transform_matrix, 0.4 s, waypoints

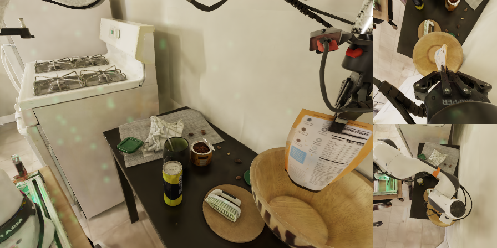R 577 -418 321, -2 -1 -100, 97 25 -3, 4. Camera 131 -425 522, 60 60 -54, 72 -70 2
matrix: -0.247 0.969 -0.023 0.577 0.969 0.247 -0.014 -0.418 -0.008 -0.026 -1.000 0.321; gripper: 0.004

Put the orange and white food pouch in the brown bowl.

matrix: -0.125 0.992 0.004 0.589 0.992 0.125 -0.003 -0.434 -0.004 0.003 -1.000 0.242; gripper: 0.000
